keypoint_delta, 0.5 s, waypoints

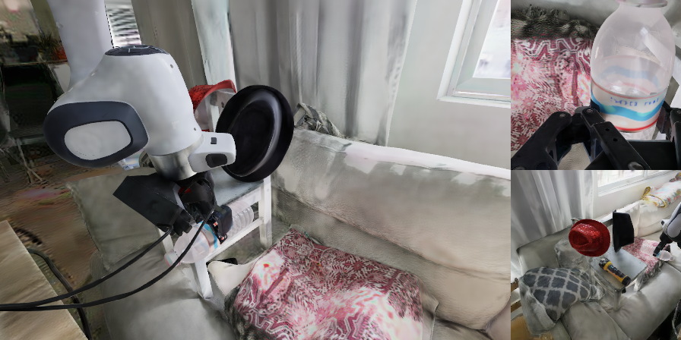R -106 336 388, 11 98 15, -77 -1 64, 52. Camera 658, -3 46 89, 100 6 0

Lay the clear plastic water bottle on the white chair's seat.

R361458623480496535541497485
